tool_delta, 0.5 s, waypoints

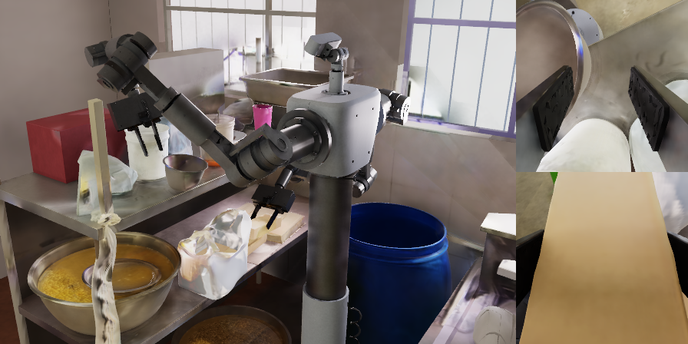R 7 943 1979, -44 54 -72, -85 1 52, 75. L -324 503 1582, 28 95 -11, -84 19 -51, 41. Camera 1102, 0 34 94, 100 0 0

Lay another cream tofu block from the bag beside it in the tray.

R463494494500494500497 L502501504500500500499
